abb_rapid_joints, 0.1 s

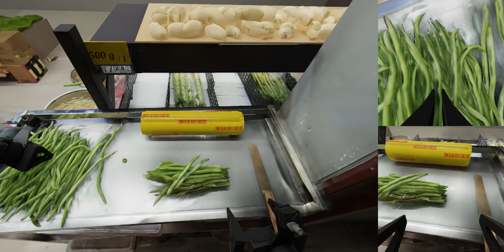R joints -4 21 -17 -113 -31 15 61, 438 -329 128, 87 14 -48, 16 -99 0, 99. L joints 61 -33 -64 63 65 4 -62, 620 239 58, 39 -15 -91, -36 -93 0, 9. Camera 367 -176 523, 61 -5 -79, -4 -100 3
T_ROB_R: MoveAbsJ [-4.4,20.9,-17.1,-112.6,-31.3,14.8,61.1], vmax, fine, tool0;
T_ROB_R: g_MoveTo 99.0;
T_ROB_L: MoveAbsJ [60.6,-33.4,-63.8,63.2,64.7,4.0,-61.7], vmax, fine, tool0;
T_ROB_L: g_MoveTo 9.3;

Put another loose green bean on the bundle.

T_ROB_R: g_MoveTo 100.0;
T_ROB_L: MoveAbsJ [62.2,-33.9,-63.2,64.8,65.4,4.2,-64.1], vmax, fine, tool0;
T_ROB_L: g_MoveTo 4.3;
